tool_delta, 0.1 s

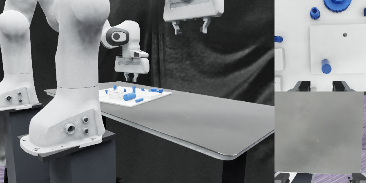R 172 -64 750, 0 100 0, 70 0 -71, 78. L -32 143 1150, -1 100 -1, 80 0 -60, 27. Camera 235, 0 18 98, 100 0 0

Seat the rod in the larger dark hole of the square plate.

R500500500 L512508518500502497501
